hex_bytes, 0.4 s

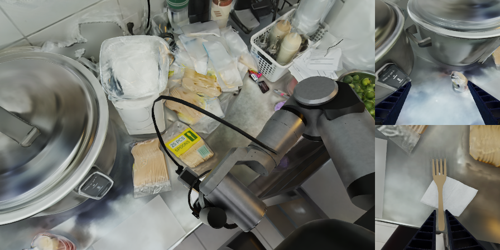R 58 759 78, -15 98 12, 62 0 78, 19. L -422 514 -136, -22 57 79, 97 1 25, 103. Camera 775, 0 92 39, 100 0 0

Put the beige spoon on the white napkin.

80C80E7AA8027FF7F9D41800800800800800800000
